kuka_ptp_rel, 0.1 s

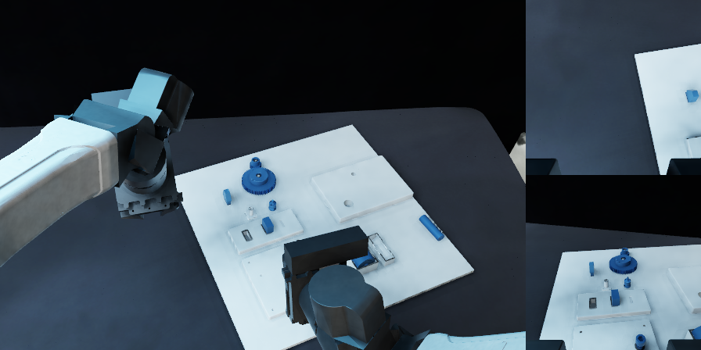R joints 43 72 13 41 30 9, 287 -92 77, 94 20 -26, 20 -98 0, 22. L joints -27 98 82 -45 -21 -30, 368 105 140, 57 11 -81, 15 -99 -2, 23. Camera -119 3 709, 69 -8 -72, -10 -99 1

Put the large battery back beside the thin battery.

R: GRIP(22.0)
L: PTP_REL {A1 1.90, A2 -2.28, A3 -1.33, A4 0.13, A5 1.39, A6 2.42}
L: GRIP(23.0)
